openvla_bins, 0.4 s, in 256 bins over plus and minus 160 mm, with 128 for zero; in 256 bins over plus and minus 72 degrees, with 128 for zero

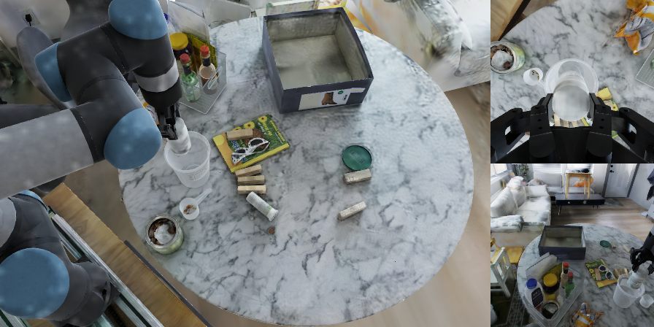R -157 -86 750, 0 45 89, 3 -89 45, 42. Camera 885, 0 -45 -89

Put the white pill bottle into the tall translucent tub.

130 136 142 128 128 128 8
